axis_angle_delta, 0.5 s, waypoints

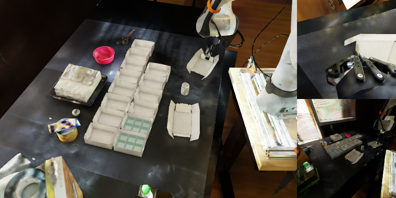R 234 -348 27, 1 -1 -100, 54 84 -1, 2. Camera 580 717 916, -1 -65 -76, -100 1 0

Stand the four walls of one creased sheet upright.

position: 0.1 0.5 3.8; rotation: 0.52 0.69 -0.49 1.0; gripper: 4.1
